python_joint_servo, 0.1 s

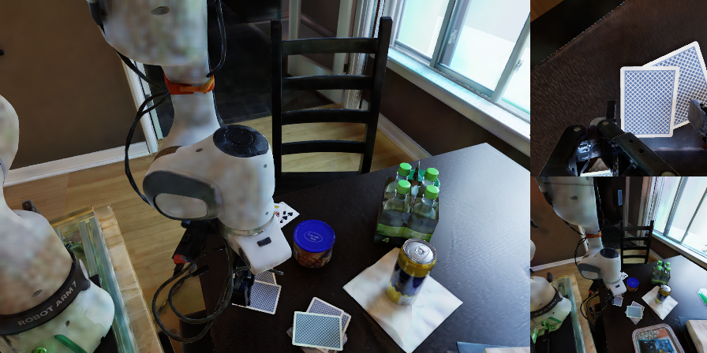R joints -15 16 8 -166 30 182 10, 298 -72 43, -1 2 -100, 73 69 1, 70. Camera 149 -400 623, 38 66 -65, 85 -53 -3
arm.servo_j([-0.254, 0.278, 0.132, -2.901, 0.530, 3.179, 0.172])
arm.gripper.move(0.070)

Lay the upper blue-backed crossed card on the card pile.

arm.servo_j([-0.272, 0.334, 0.149, -2.867, 0.532, 3.217, 0.172])
arm.gripper.move(0.071)
